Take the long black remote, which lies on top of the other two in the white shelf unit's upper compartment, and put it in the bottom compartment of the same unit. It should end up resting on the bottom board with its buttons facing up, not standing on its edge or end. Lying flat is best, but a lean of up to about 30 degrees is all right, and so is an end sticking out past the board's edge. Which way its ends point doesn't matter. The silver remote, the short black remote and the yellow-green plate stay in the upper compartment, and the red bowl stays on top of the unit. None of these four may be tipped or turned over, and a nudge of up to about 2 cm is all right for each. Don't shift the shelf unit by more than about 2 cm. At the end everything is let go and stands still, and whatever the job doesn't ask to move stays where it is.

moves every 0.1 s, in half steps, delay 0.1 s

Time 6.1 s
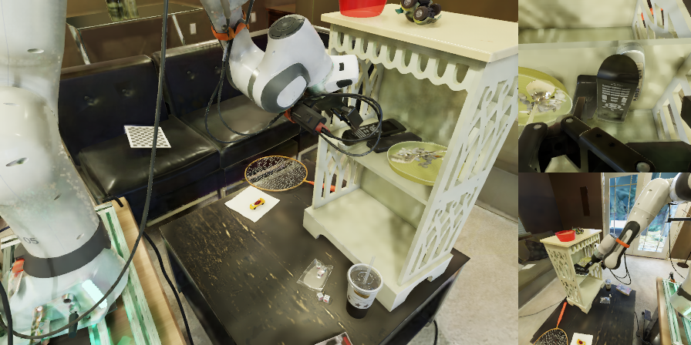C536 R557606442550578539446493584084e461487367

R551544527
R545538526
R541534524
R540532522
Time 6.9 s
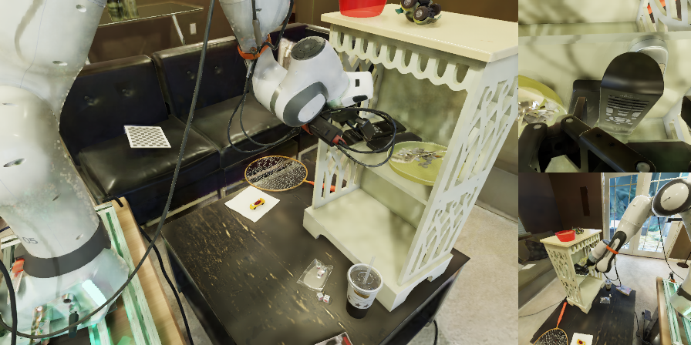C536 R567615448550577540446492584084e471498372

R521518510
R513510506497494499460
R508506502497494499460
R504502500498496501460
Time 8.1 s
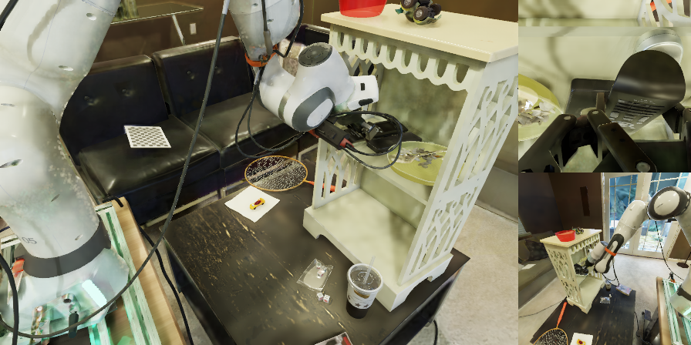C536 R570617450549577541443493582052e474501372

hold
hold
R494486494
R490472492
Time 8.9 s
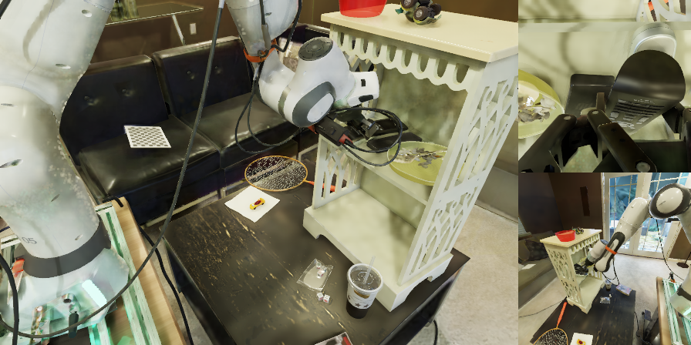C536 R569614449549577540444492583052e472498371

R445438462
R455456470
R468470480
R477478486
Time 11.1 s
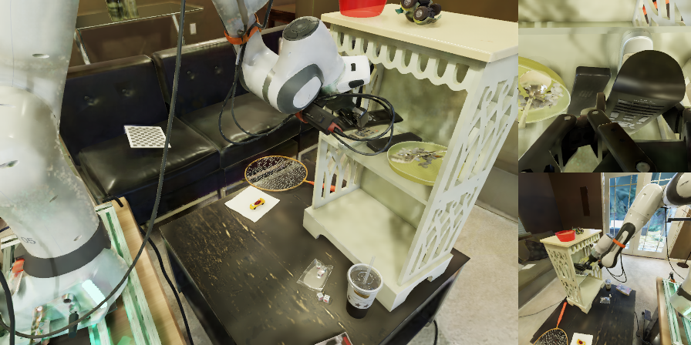C536 R561605444549578540444492583052e464489366

R504502502
R504500502
R504500502
hold
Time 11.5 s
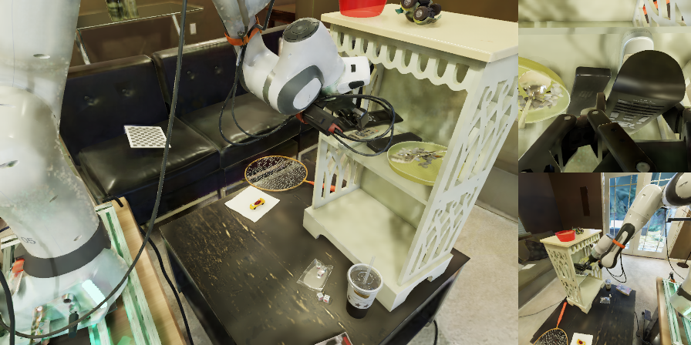C536 R561605444549577540444492583052e464489366

hold
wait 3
R481498486
R462498474497498499490
R439498456
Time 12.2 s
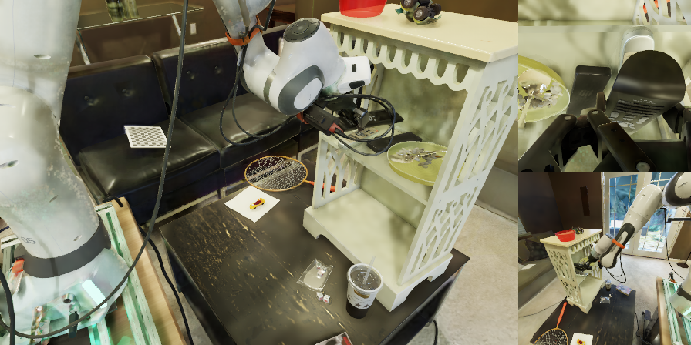C536 R561605444549577540444493583052e464489366

R416496440496496498490
R405490430494496499490
R397484424494496499490
R394480420494494499490
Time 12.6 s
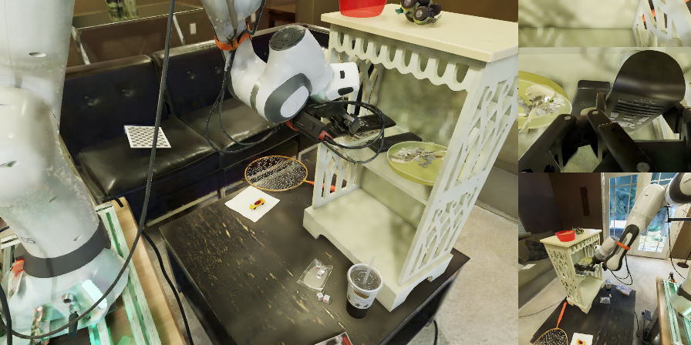C536 R552607438550577540443494582052e461486364

R392480420494494499490
R412482433496496500490
R412482433496496500490
R410482434494496499490
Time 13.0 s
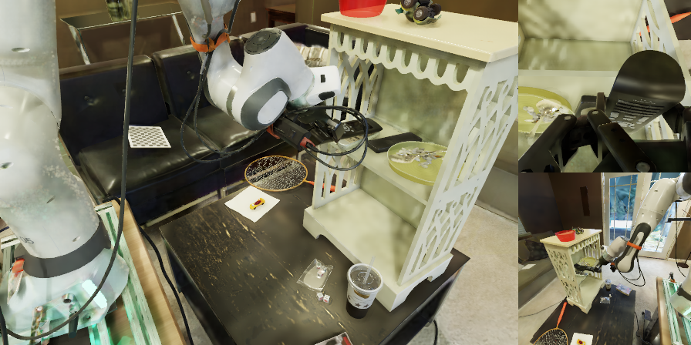C536 R541606430549577540440497580052e455481360

R403482429
R415482438
R414488436496498498490
R414494432496498498490
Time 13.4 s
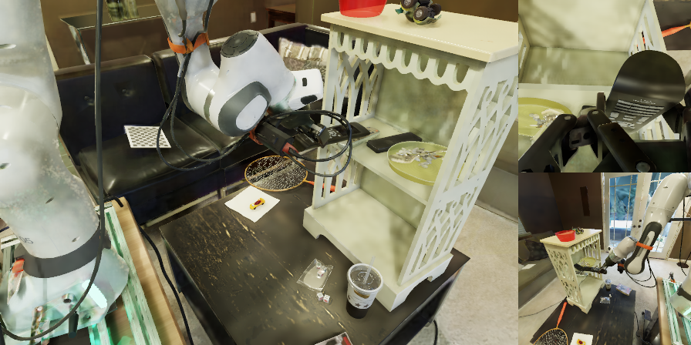C536 R531606423549578539439498580052e449478357

R407500429496496498490
R422500438
R438522444489494502490
R454544451483494506490
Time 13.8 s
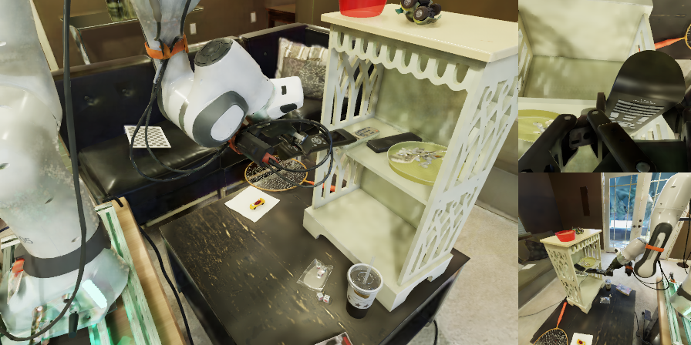C536 R521609416549578539438500578052e447476356

R461566454478492510490
R474554462482496509490
R489568479480496513490
R504578491478494514490
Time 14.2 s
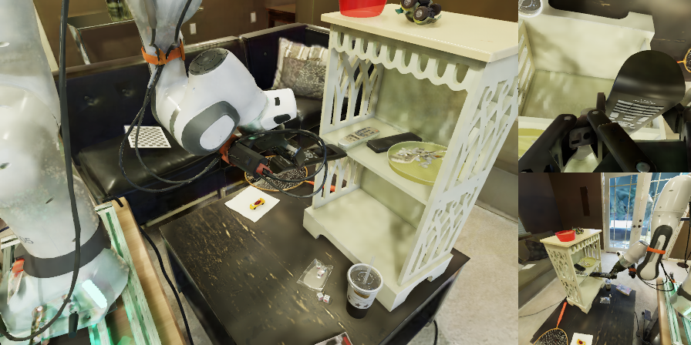C536 R517617411545583534435505576052e449478358

R516590499475494516490
R518574505481494515490
R526578512483496511490
R534580516488496508490
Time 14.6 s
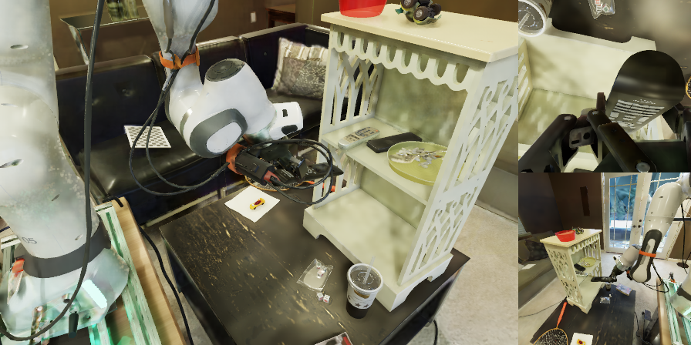C536 R519627412539588527432508572052e455482363

R541588519489496505490
R533574515492498505490
R538574518496500500490
R544574524501500497490
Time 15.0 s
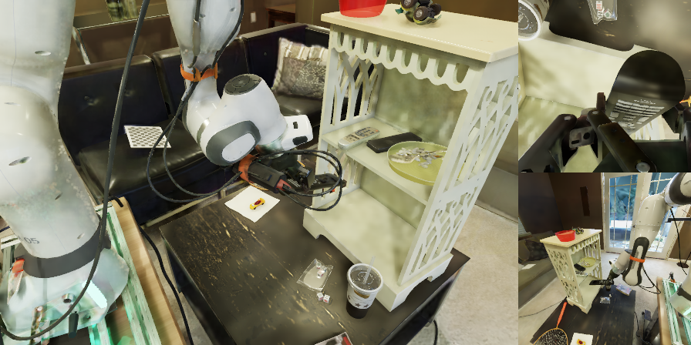C536 R524638415537590525430509570052e463490370

R552576529503500493490
R544564524503500493490
R546566528505500492490
R551568532504498491490
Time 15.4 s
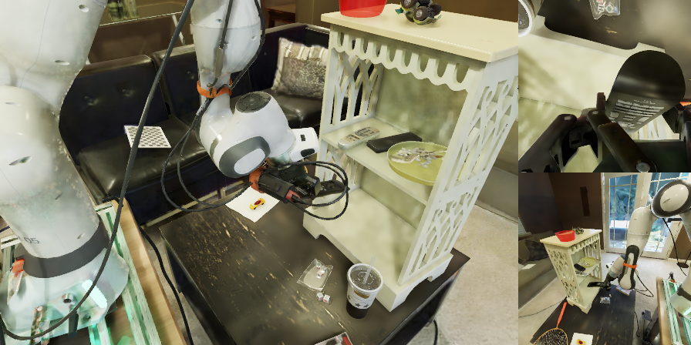C536 R530647419539588526430510571052e471500375

R556572535505498490490
R547558529505498492490
R548562531506496491490
R552564533506496491490
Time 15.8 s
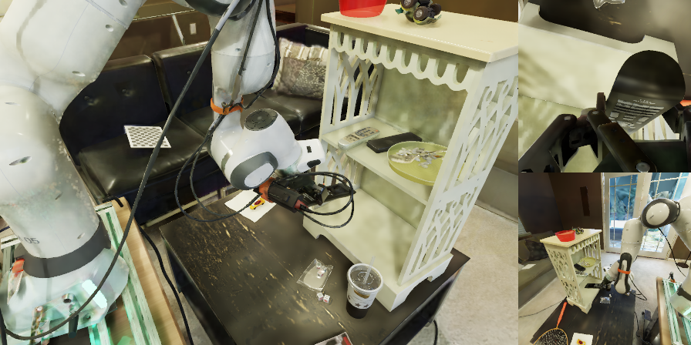C536 R536656424542586528430511570052e478511379

R560570538507496488490
R550558530506498491490
R551562532506498491490
R552564533506498491490
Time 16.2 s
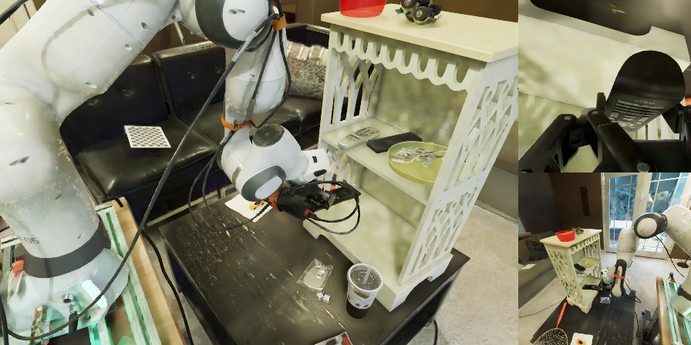C536 R542664429545584531430512570052e482521381

R560568538507496488490
R550556530506496491490
R551560532506496491490
R555564534508496490490
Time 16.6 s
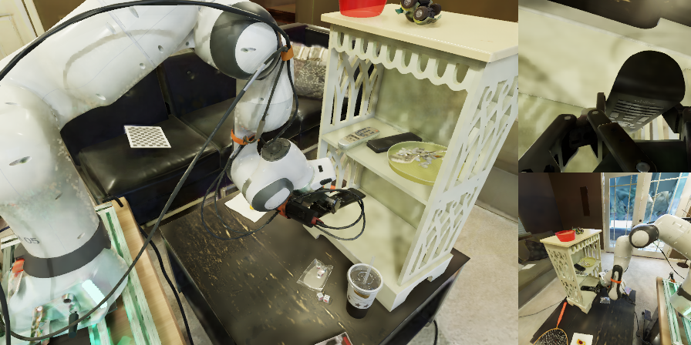C536 R549674434548581534429513569052e485534383

R561568539509496487490
R551558532507498488490
R552562533507498488490
R554564537507498488490
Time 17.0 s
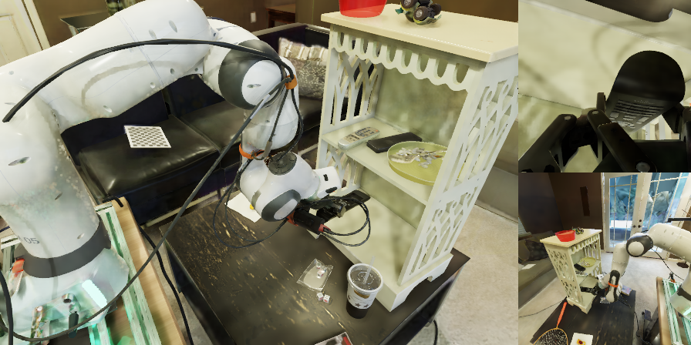C536 R555681438550579536429514569052e486545384

R557564542507496488490
R545552533506496491490
R538550530506496494490
R533546526504496495490
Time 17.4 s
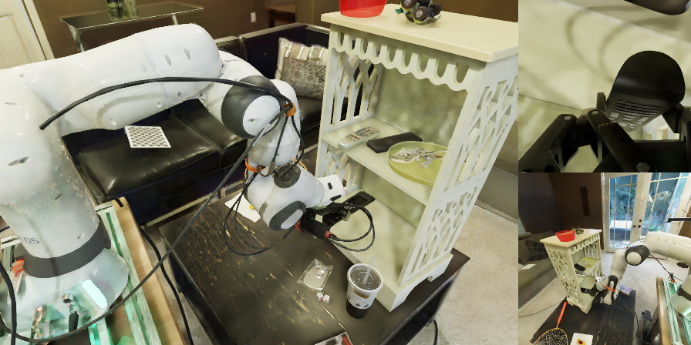C536 R562690443554575539429516569052e486559384

R532542524
R528540522
R524536518
R518532517
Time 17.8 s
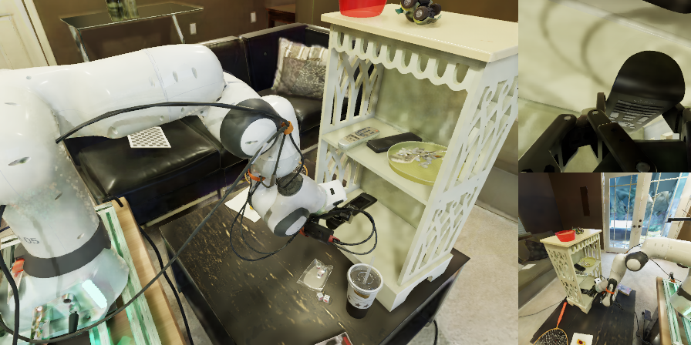C536 R566695445556573540429516569052e485567384

R512528516
R510526515
R507524515
R507526515
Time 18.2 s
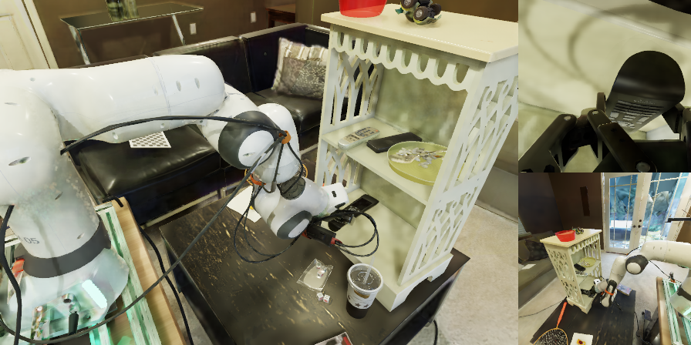C536 R567697447556572540429516569052e484572383

R506522513
R504518510
R501512509
R500510507
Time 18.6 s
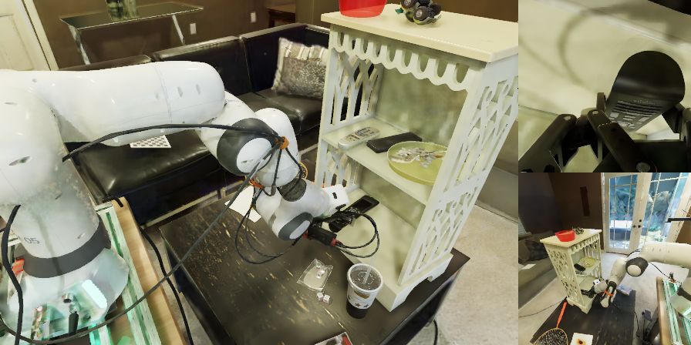C536 R568699447556572540429517569052e483575383

R500508507
R499506506
R499504503
R497504499
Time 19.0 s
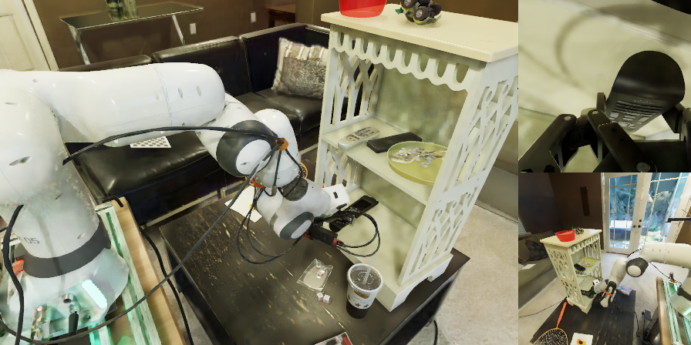C536 R568700448555573541428517568052e483575383

R497504499
R496504498
R496504498
R498504497
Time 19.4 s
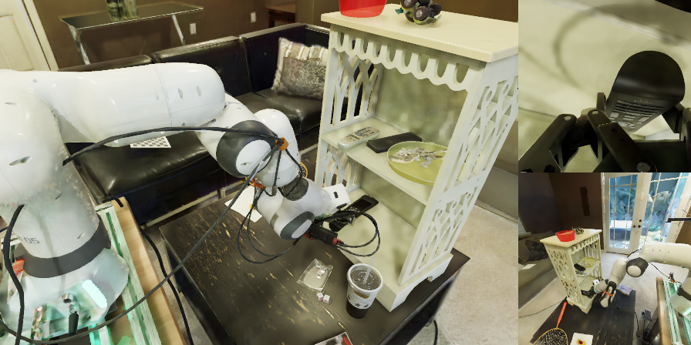C536 R568700449555573541428516568052e483575383

R498504497
R498504497
R498504497
R498504497
R498504497
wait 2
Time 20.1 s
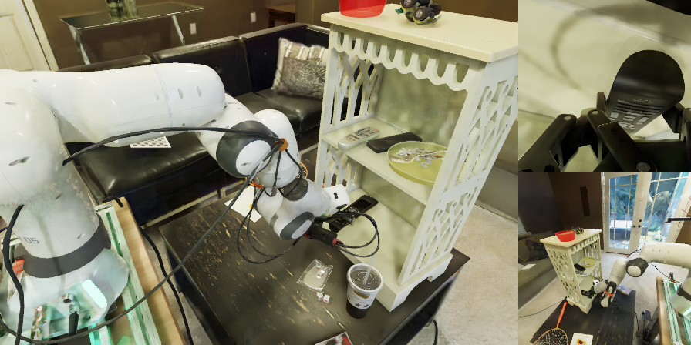C536 R568700448555573541428515568052e483575383

hold
hold
R500498500500500500533
R500498500500500500533
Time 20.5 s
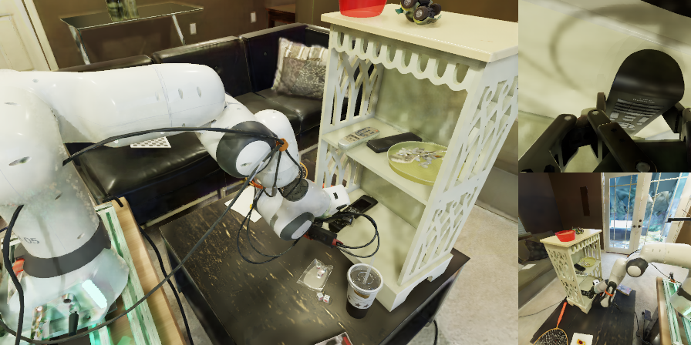C536 R568700448554573541428515568052e483575383

R500498500500500500533
R500496500502500499526
R500496500502500499518
R502496499502500499510
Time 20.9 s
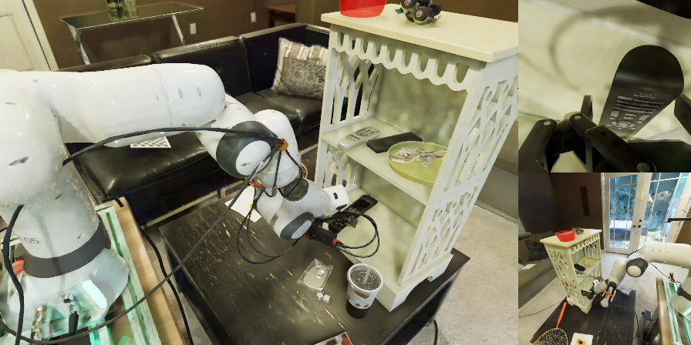C536 R568701448554574541428515568083e483575383

hold
hold
hold
R499496503
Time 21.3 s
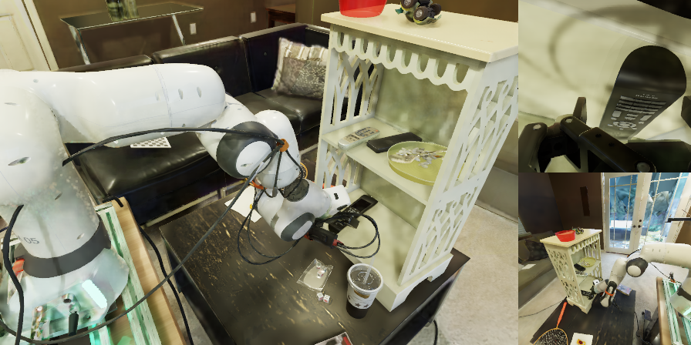C536 R568701448554574541428515568085e483575382

R499496503
R499496503
hold
hold
R492484491499502498500
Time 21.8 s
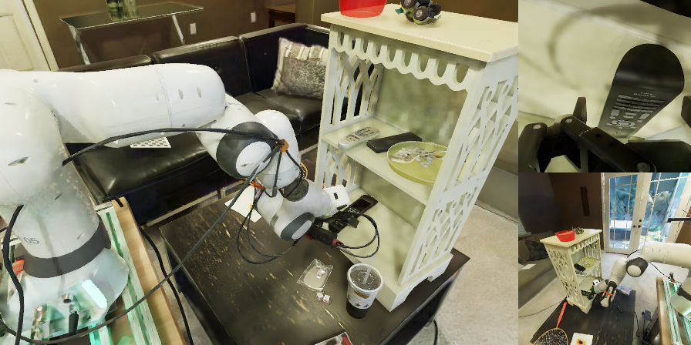C536 R568700448554573541428515568085e483575383

R485470484497500502500
R468442468493500504500
R457418454491500508500
R444394438488502510500
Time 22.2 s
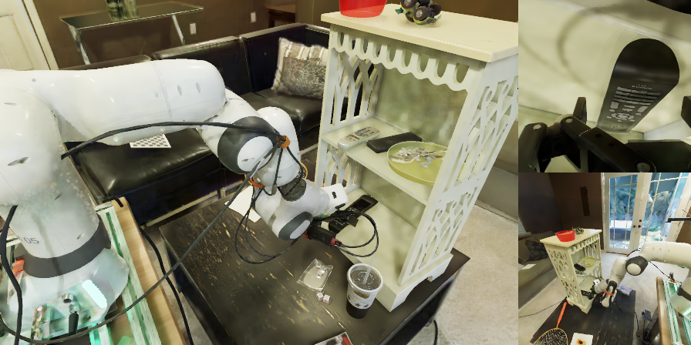C536 R566696447555572542428515568085e485568383

R435380428485502514500
R433386422484502515500
R433394422483502514500
R448426434486504511500
